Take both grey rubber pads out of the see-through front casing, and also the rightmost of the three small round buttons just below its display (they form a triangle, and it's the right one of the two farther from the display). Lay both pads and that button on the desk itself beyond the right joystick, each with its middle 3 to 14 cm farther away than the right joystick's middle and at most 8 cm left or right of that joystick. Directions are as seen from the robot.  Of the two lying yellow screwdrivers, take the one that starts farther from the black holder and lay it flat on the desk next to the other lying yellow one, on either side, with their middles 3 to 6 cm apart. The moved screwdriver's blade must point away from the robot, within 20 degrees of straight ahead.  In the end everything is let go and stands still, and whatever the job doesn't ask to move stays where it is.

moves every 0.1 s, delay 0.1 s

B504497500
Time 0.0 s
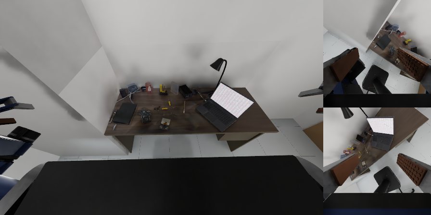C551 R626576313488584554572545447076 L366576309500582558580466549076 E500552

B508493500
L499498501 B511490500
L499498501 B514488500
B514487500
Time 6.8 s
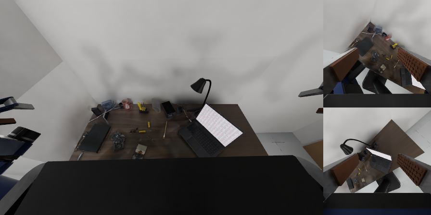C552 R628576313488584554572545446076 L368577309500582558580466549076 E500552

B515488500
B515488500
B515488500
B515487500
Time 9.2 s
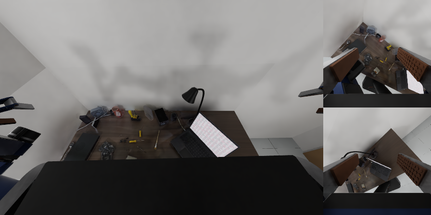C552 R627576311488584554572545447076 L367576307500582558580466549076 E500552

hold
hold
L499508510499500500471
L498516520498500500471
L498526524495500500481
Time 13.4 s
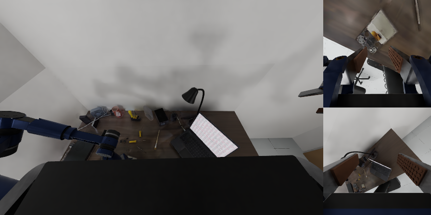C552 R627576311488584554572545447076 L434697279500600500587501550040 E500552

L487525500500501500489
L487530500
L493522496
L500512493
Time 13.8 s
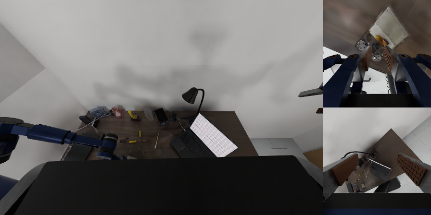C552 R627576311488584554572545447076 L429708279499600500587501549027 E500552

L503506495
L502504497
L501502499
hold
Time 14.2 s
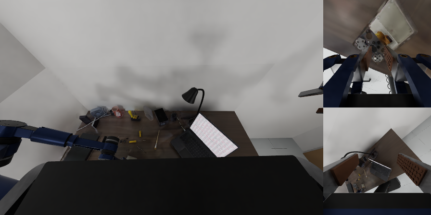C552 R627576311488584554572545447076 L430710277499600500587501549027 E500552

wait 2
L501503497
L502506494500498500500
L502505494
L502504496
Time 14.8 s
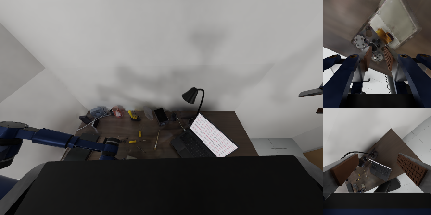C552 R627576311488584554572545447076 L431712276499600500587501550027 E500552

L501503497
L501502498
L500501499500500500495
L500500500500500500495
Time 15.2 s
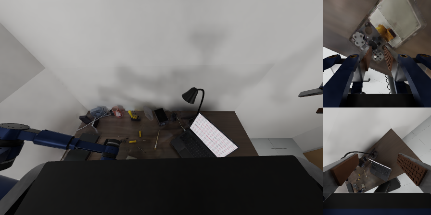C552 R627576311488584554572545447076 L431713275499600500587501550026 E500552

L500500500500500500494
L500500500500500500494
L500500500500500500495
L500500500500500500495
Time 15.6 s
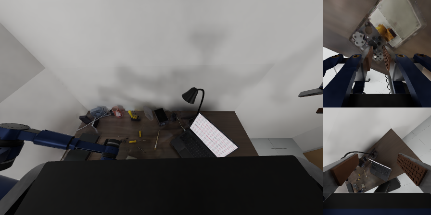C552 R627576311488584554572545447076 L431713275499600500587501550022 E500552

L500498501500500500507
L499496501
L499493500
L500490500
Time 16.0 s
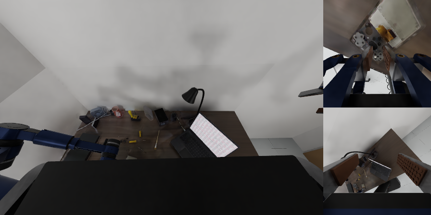C552 R627576311488584554572545447076 L431711275499600500587501550022 E500552

L500486500
L500483500
L500488501
L500493501
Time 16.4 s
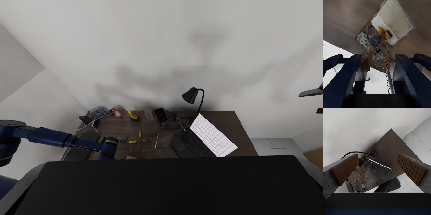C552 R627576311488584554572545447076 L431705275499600500587501550022 E500552

L500497501
hold
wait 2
L496491509
L493483518
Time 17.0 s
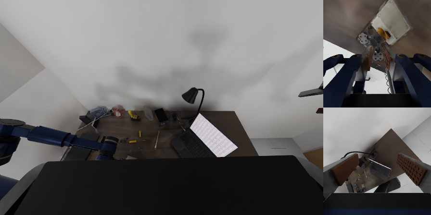C552 R627576311488584554572545447076 L430703276499600499586501550022 E500552

L487485534
L482488545
L479494551
L479498552
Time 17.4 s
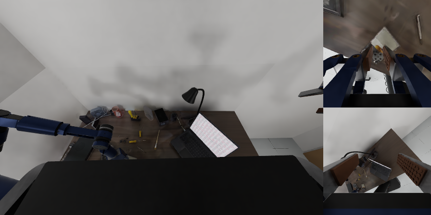C552 R627576311488584554572545447076 L424698292500600499587501550022 E500552

L478499552501500501500
L479500552
L480500551
L479500551500500500500
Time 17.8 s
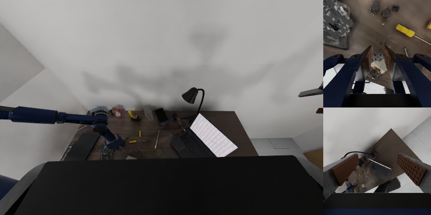C552 R627576311488584554572545447076 L415698314499600499587501549022 E500552

L479500550
L480499550
L480499550
L480500550
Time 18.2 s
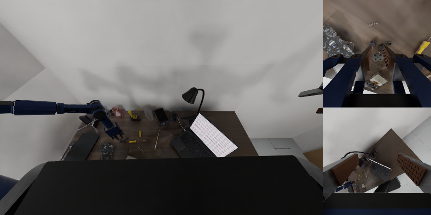C552 R627576311488584554572545447076 L406698336499600499587501549022 E500552

L482509546500500500500
L484518541
L491527524
L497533509
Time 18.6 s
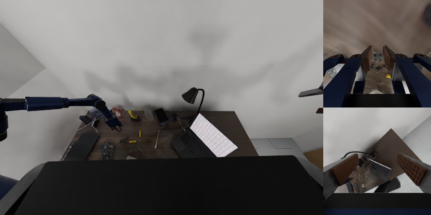C552 R627576311488584554572545447076 L399707354500600500587501549022 E500552

L500525501
L501515500
L501509500
L500506499
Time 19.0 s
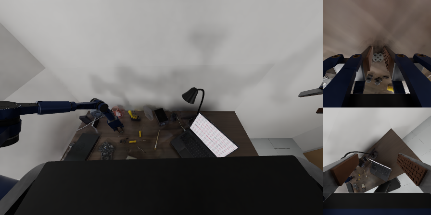C552 R627576311488584554572545447076 L399713354500600499587501549022 E500552

L500502500
hold
hold
hold
L500500500500501500514
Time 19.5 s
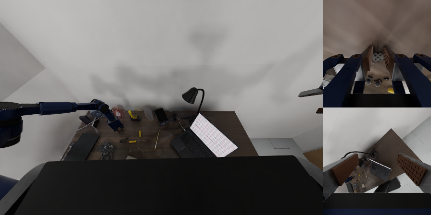C552 R627576311488584554572545447076 L399714353500600499587501549022 E500552

L500500499500501500508
hold
hold
hold
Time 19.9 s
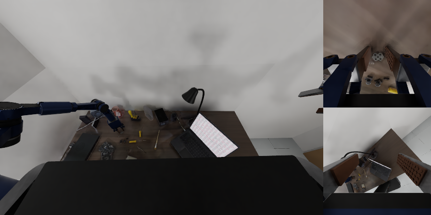C552 R627576311488584554572545447076 L399713353500600499588501548030 E500552

hold
L500487500
L500474500
L504465491499501499477
L508460480497502498477
L513475466494504498488
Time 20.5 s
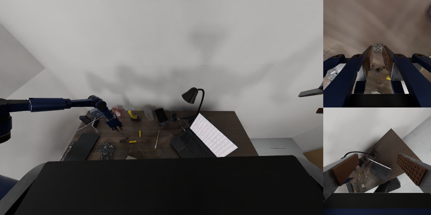C552 R627576311488584554572545447076 L401700348501600497589501547003 E500552

L517492455491505497500
L520498450490506497505
L520499450491506497505
L520499450491506496505
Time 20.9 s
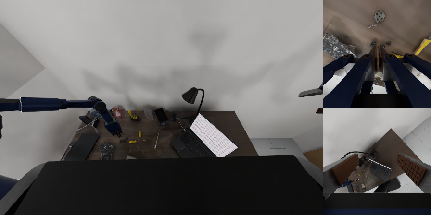C552 R627576311488584554572545447076 L410697326505598481593502538003 E500552

L519499449491506497500
L520500449491505497500
L521500450491505497500
L520499450491506497500
